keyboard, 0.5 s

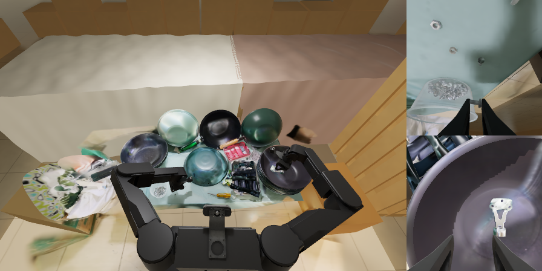R 441 962 563, -20 98 7, 55 5 84, 42. L -201 1106 479, -39 90 -18, 41 -1 -91, 13. Camera 1171, -1 77 64, 100 1 0

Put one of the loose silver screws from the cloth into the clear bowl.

R> a68 s26 k1 q4 l4 L> a23 r13 w4 i3 e3 l7 x13
